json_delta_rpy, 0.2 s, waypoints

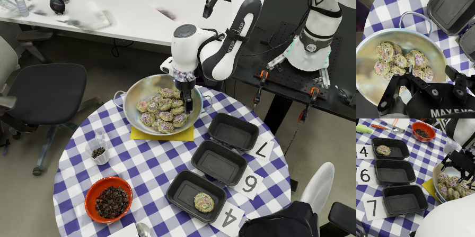R 428 -357 135, 2 3 -100, 76 65 3, 83. Camera 1042 -60 958, -53 -28 -80, -47 88 0

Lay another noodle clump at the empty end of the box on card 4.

{"arm": {"position": {"x": -55.4, "y": -29.2, "z": 6.0}, "rotation": {"roll": -0.2, "pitch": -1.9, "yaw": 4.8}}}
